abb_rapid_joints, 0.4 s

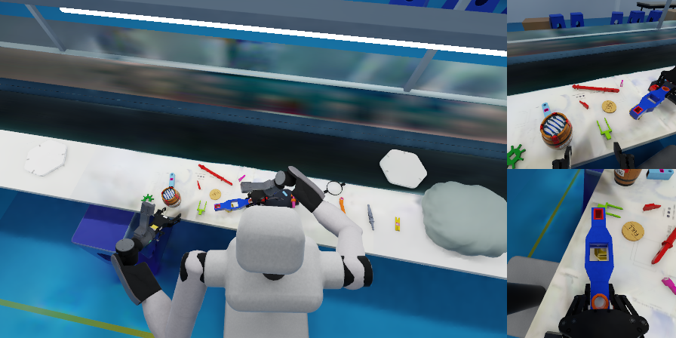R joints 36 18 -53 -87 -6 33 68, 355 99 87, -12 63 -77, 99 17 -1, 28. L joints 44 17 -57 -118 -13 26 -68, 264 429 177, 75 -31 -58, -38 -93 1, 70. Camera -113 34 1297, 47 3 -88, 2 -100 -2
T_ROB_R: MoveAbsJ [35.6,18.5,-52.9,-87.2,-6.2,33.1,67.6], vmax, fine, tool0;
T_ROB_R: g_MoveTo 28.0;
T_ROB_L: MoveAbsJ [44.1,17.2,-57.4,-118.4,-13.2,25.8,-68.4], vmax, fine, tool0;
T_ROB_L: g_MoveTo 70.4;

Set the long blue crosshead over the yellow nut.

T_ROB_R: MoveAbsJ [40.8,12.9,-58.9,-76.6,-2.6,28.0,63.8], vmax, fine, tool0;
T_ROB_R: g_MoveTo 0.0;
